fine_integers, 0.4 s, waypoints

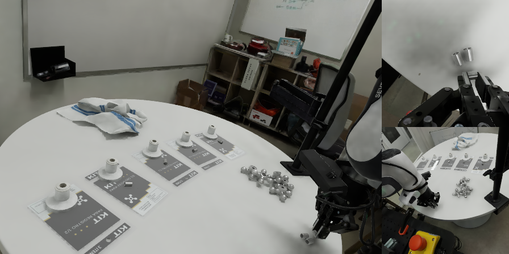R 298 -131 25, 1 0 -100, 57 -82 1, 15. Camera 380 460 403, 43 -81 -41, -80 -55 25
29766,-13101,2465,29953,9353,130,1496

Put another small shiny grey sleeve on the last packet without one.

36915,-6335,6739,27130,15796,-7,0
